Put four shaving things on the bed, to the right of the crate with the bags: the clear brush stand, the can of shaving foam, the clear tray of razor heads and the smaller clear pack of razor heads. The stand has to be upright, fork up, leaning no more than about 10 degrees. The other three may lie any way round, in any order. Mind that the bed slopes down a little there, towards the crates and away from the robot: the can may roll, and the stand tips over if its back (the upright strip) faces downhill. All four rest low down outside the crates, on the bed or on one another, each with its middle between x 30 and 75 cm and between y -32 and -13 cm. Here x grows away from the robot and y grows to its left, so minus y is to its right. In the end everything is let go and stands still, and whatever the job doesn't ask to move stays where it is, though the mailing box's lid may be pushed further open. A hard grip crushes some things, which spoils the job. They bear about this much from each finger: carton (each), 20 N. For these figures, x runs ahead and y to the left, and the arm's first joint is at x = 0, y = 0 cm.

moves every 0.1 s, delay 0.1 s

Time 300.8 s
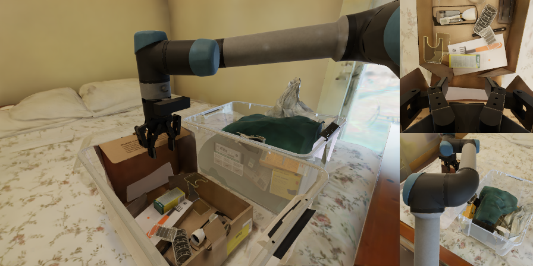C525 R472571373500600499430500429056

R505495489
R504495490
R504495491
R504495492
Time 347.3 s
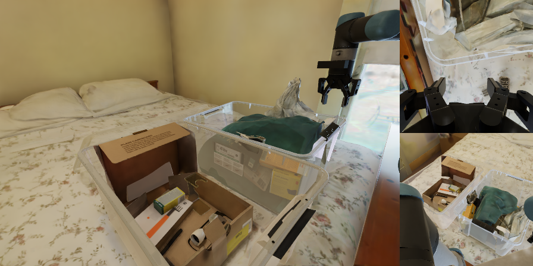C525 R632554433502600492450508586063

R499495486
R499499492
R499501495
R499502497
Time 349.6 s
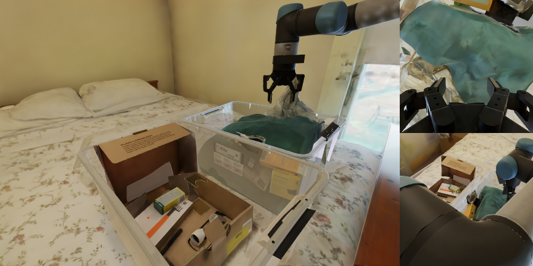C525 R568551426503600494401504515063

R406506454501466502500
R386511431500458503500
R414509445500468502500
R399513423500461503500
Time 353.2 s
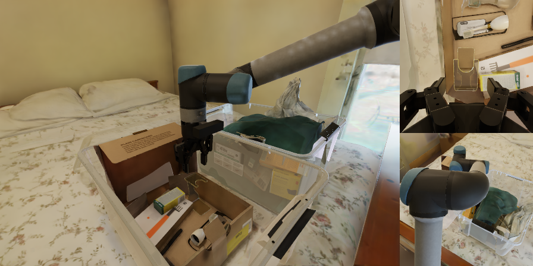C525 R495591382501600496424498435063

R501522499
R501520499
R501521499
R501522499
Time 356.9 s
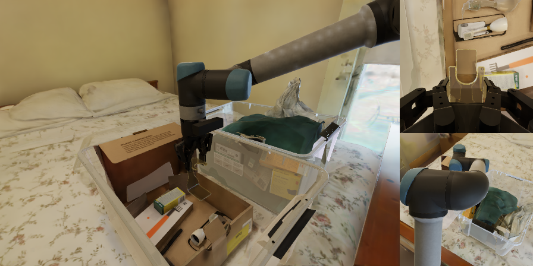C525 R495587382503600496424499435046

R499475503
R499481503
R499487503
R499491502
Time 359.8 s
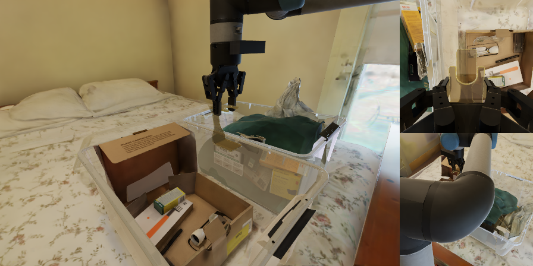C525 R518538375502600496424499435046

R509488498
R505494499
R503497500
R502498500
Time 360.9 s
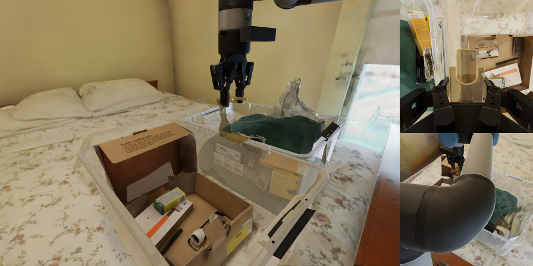C525 R520535374502600496423499436046

R525495541501521500490
R538493557502530500490
R551491571502539499490
R564489581503547499490
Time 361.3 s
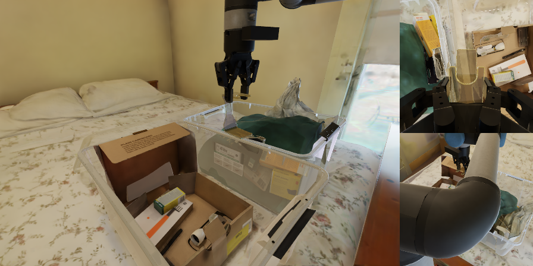C525 R527533385501600497413500451046

R577489588503555499490
R590488591503561499490
R573491570502548499490
R581492569503551499490
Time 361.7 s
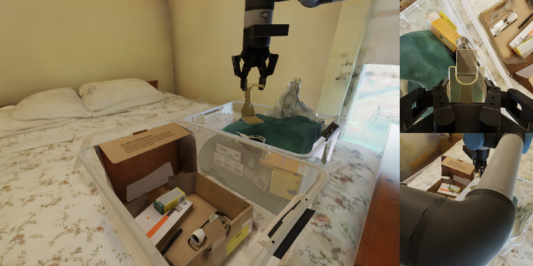C525 R546531406502600499400501495046

R590493567503555499490
R605493569503563499490
R585495553503551499490
R593496550503555499490
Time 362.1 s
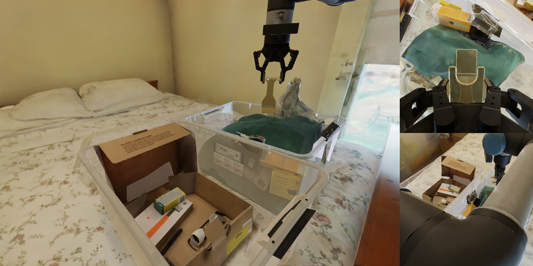C525 R567529422502600500408502539046

R599497544503558499490
R610498541504564499490
R617500536504568499490
R618501529504569499490
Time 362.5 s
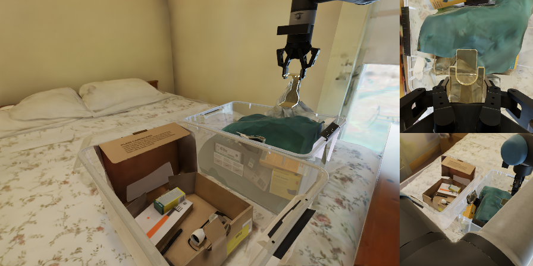C525 R588528432503600501432501573046

R613503521504567499490
R605504513504563499490
R595505506504558499490
R583505501503552499490
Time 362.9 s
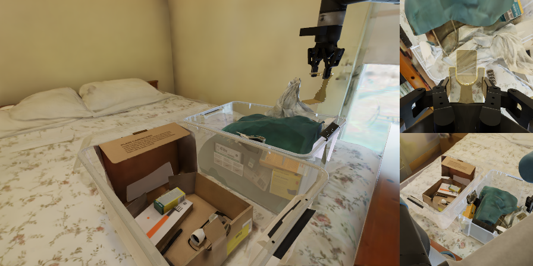C525 R618529438506600502488499599046

R570505498503544499490
R555504497502535499490
R539503497502526499490
R525502498501516499490
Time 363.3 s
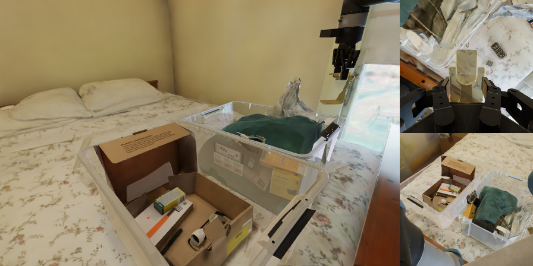C525 R634530437507600502523496597046

R514502499501509499490
R507501500500505500490
R503501500
hold
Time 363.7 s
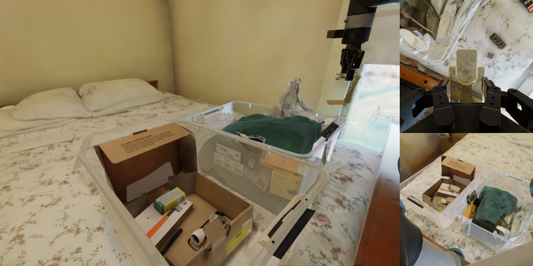C525 R638530437508600502530496595046

hold
hold
R500505503
R502518510
R504537520
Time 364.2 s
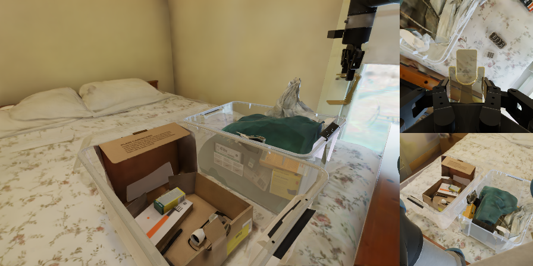C525 R638531437508600502531496595046

R508560529
R512583535
R515602536
R518615532
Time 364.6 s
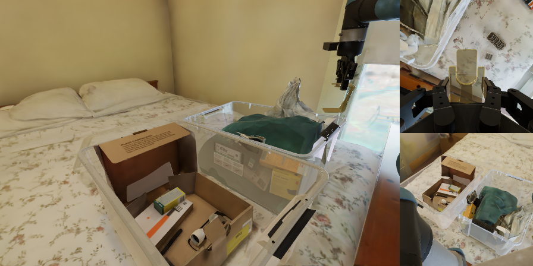C525 R640546445508600502531496595046

R520621524
R521621514
R520614505
R518602497
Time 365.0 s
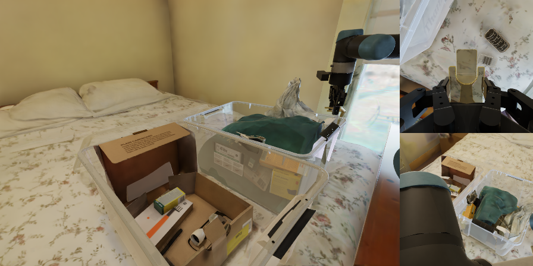C525 R645575450508600502531496595046

R515584492
R511562491
R507540492
R504523495
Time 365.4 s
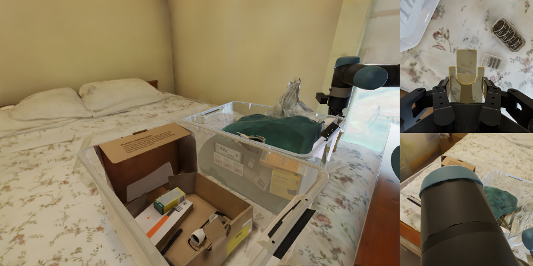C525 R648594449508600502531496595046

R502512497
R500506499
R500503500
hold
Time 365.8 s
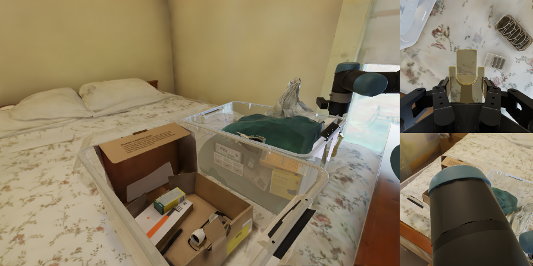C525 R649596448508600502531496595046

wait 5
R500503500
R500507500
R501510500
R501512500
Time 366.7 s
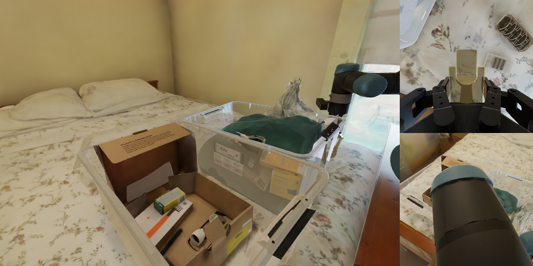C525 R649597448507600502531496595046

R501511500
R501510500
R501507500
R501505500
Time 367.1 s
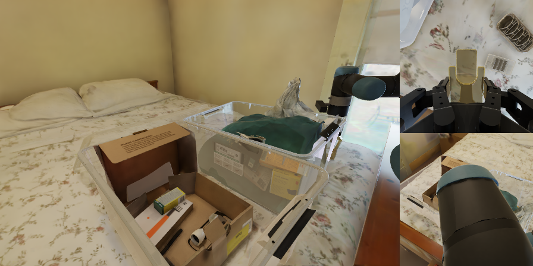C525 R649600448507600502531496595046

R500503500
hold
R500501500500500500534
R500501499500500500534
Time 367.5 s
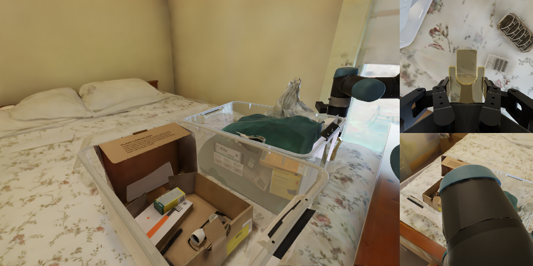C525 R649601448507600502531496595046

R500501499500500500534
R500500499500500500534
R500500500500500500526
R500499500500500500511
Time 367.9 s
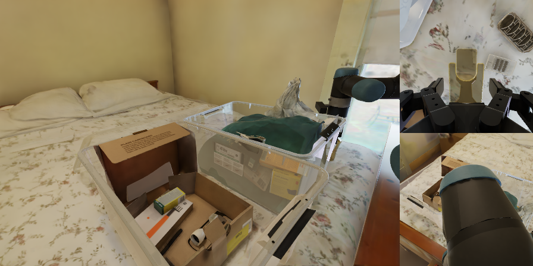C525 R649601448507600502531496595080

R500493500
R499487500
R499481500
R499477501
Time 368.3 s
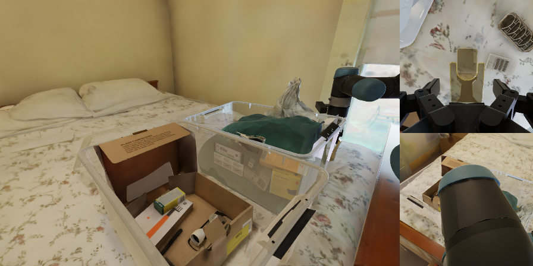C525 R649600448507600501531496595080

R498475501
R498474501
R498478501
R498478502
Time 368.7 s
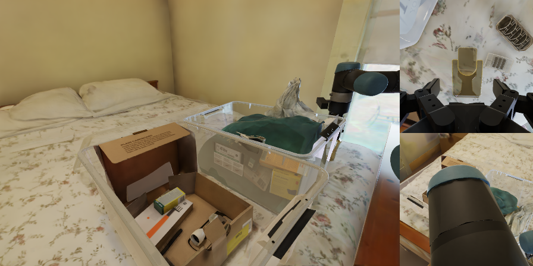C525 R649594447507600501531497595080

R498477502
R498476502
R498474501
R498473501
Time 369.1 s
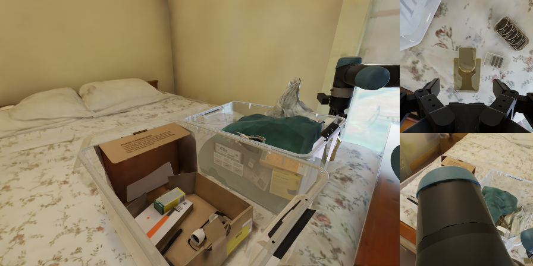C525 R648590448507600501531497595080

R498473501
R498477501
R498483501
R499488501
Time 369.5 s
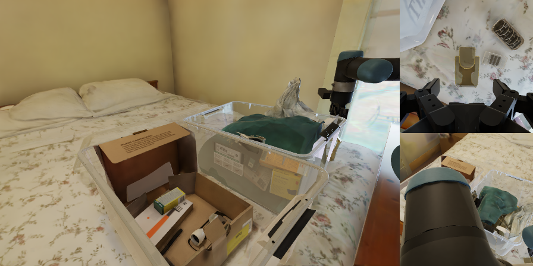C525 R648584447507600501531497595080

R499492502
R499495502
R499496502
R499497502
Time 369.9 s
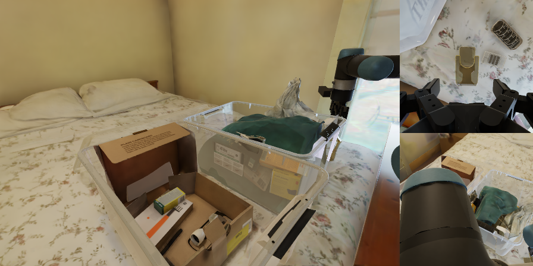C525 R648583447507600501531497595080

R500497501
R500498501
hold
hold
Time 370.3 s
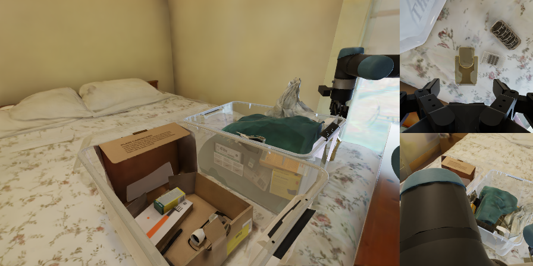C525 R648583448507600502531496595080

hold
hold
hold
hold
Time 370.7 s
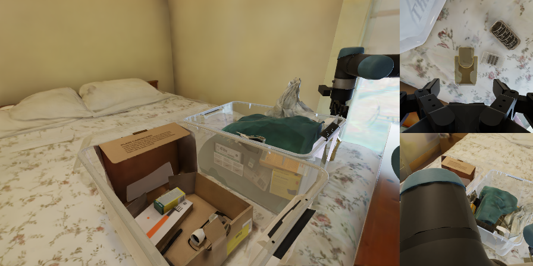C525 R648582448507600502531496595080

hold
hold
hold
hold
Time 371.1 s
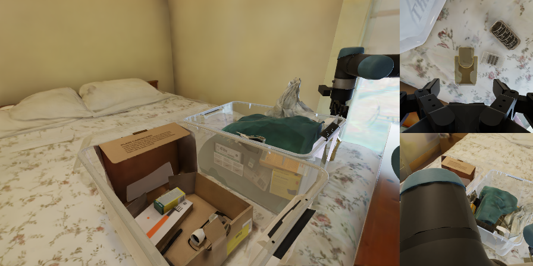C525 R648582448507600502531496595080

hold
hold
hold
hold
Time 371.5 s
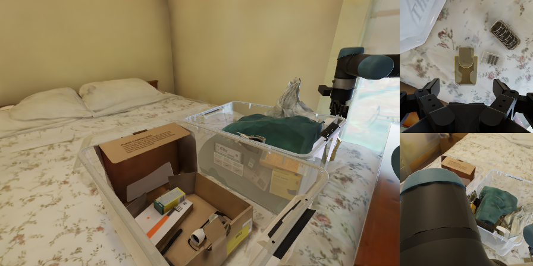C525 R648582448507600502531496595080

done
